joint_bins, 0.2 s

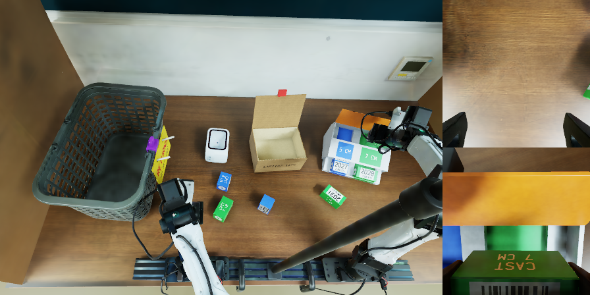R joints -22 101 73 -25 -3 -3, 437 -415 162, 60 -18 -78, -28 -96 0, 78. L joints 24 41 29 -54 9 22, 166 295 104, 42 1 -91, 2 -100 0, 75. Camera -119 211 940, 54 -3 -84, 0 -100 4

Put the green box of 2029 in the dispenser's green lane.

128 128 128 129 128 128 184 128 128 128 128 128 128 194
